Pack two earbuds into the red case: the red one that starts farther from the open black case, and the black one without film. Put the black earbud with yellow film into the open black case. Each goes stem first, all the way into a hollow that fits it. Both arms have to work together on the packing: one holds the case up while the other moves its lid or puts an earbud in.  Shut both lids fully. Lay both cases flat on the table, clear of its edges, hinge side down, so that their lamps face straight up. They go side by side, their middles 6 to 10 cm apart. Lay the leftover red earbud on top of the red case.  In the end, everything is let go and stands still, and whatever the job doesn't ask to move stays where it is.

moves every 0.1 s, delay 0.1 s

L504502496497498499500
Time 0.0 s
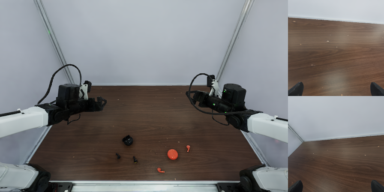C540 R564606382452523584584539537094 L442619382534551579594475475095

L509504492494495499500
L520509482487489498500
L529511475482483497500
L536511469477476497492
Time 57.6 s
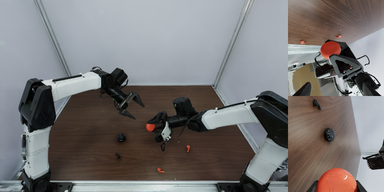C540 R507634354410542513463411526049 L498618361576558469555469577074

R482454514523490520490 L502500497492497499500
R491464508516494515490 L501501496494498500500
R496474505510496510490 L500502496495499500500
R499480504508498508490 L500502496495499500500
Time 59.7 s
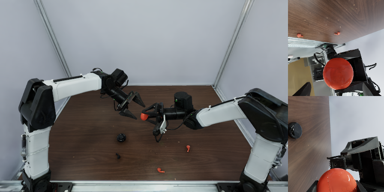C540 R501621359402519510481402499049 L499618360577555468551476582074

R501502500
R501502500
R500502500
R500502500
R500502500 L502500500
L504502499
L508505498
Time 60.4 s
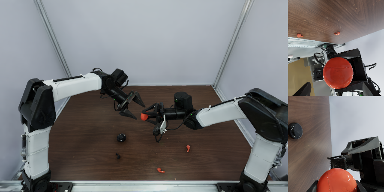C540 R501622359402519510481402500049 L499618360577555468551476582074

L510507498501500501500
L512507498
L510506499
L509509501
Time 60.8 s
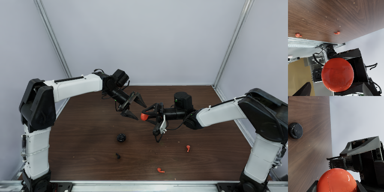C540 R501622359402519510481402500049 L501618359578554468551475582074

L508511502
L509513501
L508514500
L507514501500499503500
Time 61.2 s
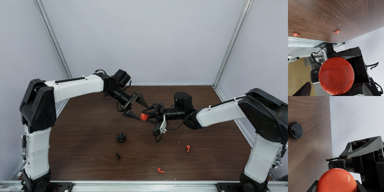C540 R501622359402519511481402500049 L503618358578553468551474582074

L505514503500499503500
L504513504500499503500
L503514504500499504500
L503514503500499504500
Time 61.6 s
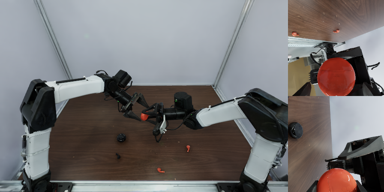C540 R501622359402519511480402500049 L504618358578553468551474582074

L503514503500499504500
L502514504500499504500
L502513504500499503500
L502511504
L501505503
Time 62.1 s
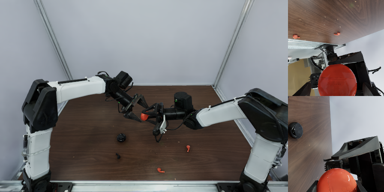C540 R501622359402519511480402500049 L504621358577555468552475582074

hold
L501497500
L500497500
L500497500
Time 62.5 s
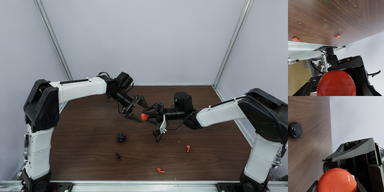C540 R501622359402519511480402500049 L504622359577556468551476582074

L500497500
L500497500
L500497500
L500497500
L500498500
L500497500
L500497500
L500498500
L500498500
L500498500
L500498500
L500498500
L500498500
L500498499
L500498500
L500498500
L500498500
L500498499
L500498499500500500482
L500498500500500500482
L500498500500500500488
hold
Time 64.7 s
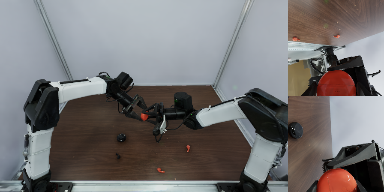C540 R501622359402519511480402500049 L504622359577556469551476582057

hold
hold
L500500499500500500482
L500500499500500500482
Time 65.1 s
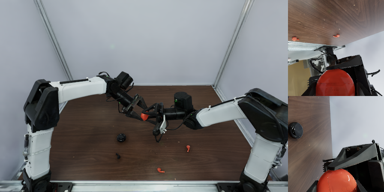C540 R501622359403519511481402500049 L504622359577556468551476582050

L500499500500500500488
L500499500500500500489
L500499500500500500489
L500499500500500500489
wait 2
R500500499500500499514
R500500499
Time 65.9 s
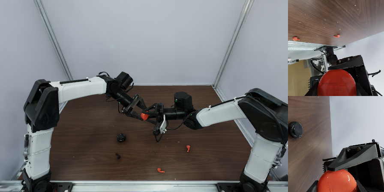C540 R501622359403519511481402500049 L504622359577556468551476582050

hold
R501500500500500500491
R501499500500500500490
R501499500501500500493
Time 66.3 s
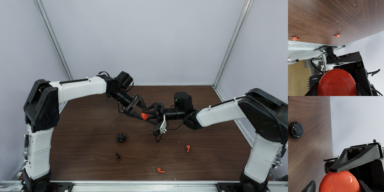C540 R501622359403520511480402501056 L504622359577556469551476582050

hold
hold
hold
R501501500500500499514
R501501500500500499514
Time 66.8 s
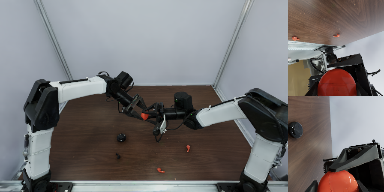C540 R501622359403520511480402500054 L504622359577556468551476582050

R505499499500500500509
R509495499
R518492498
R527489497
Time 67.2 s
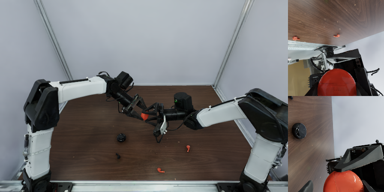C540 R502623359403521511479402502066 L504622359577556468551476582050

R535489495497499501500 L499501500502501499490
R538490491493498501500 L498501500504502499490
R534496490485497500500 L493503500512505497490
R529504489479496500500 L488505500519509495490
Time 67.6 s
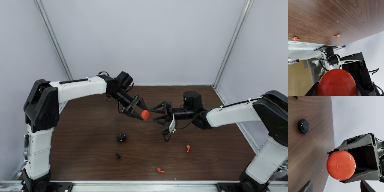C540 R513621359403522513479402505066 L504622359577556468552475582050

R514513491476495499500 L481508500530514493490
R503520493474495499500 L477509503539517491490
R492519494479495499500 L475510507546519490490
R487517497484497499500 L474511511550521490490
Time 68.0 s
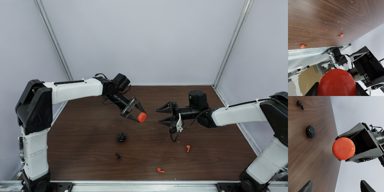C540 R518623358403524507478405521066 L500623356577557470559456567050

R487507500490498501500 L478511512552523490490
R488497501495498502500 L481512512552524490490
R489493501498498503500 L484513511552525491490
R491492501499498503500 L486512511552526491490
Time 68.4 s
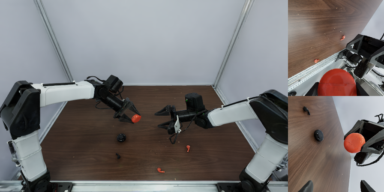C540 R517629357404527504476408532066 L493625356578559477563428529050

R492493501500498503500 L491510511551527491490
R492493501500498503500 L494508511551528490490
R492493501500498503500 L500507510550529490490
R493493500500498502500 L503507509549530490490
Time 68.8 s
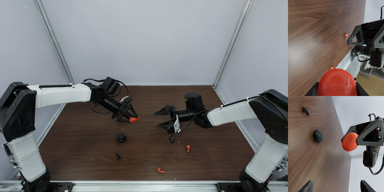C540 R516628358404527504476408532066 L491627356579559481556419481050

R495495499 L510505509549530489490
R498497499 L515505507548531489490
L524504505546533488490
L531505505544534487490
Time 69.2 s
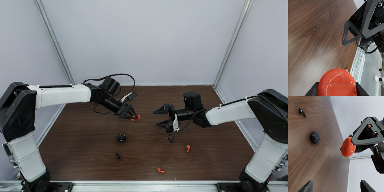C540 R515627358403525502477408532066 L493626358581557483533434432050

L536504505540532487490
L536503505536530487490
L527501504527523489490
L521500504521518490490
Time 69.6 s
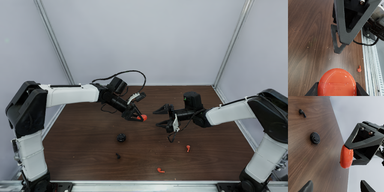C540 R515627358403525502477408532066 L501626358581555479508455411050

L513503503513511493490
L509505502508507496490
L508506502505505497490
L508506502503504497490
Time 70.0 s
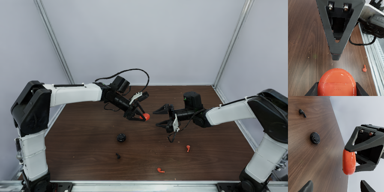C540 R515627358403525502477408532066 L504625358581554478497466406050

L507506503502503498490
L507506503502503498490
L506505503
L504503501
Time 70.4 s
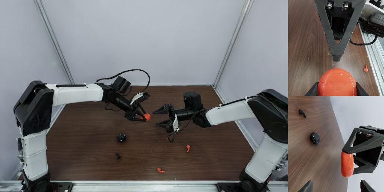C540 R515627358403525502477408532066 L505626359581553477494467406050

L502499500
L501498500
hold
hold
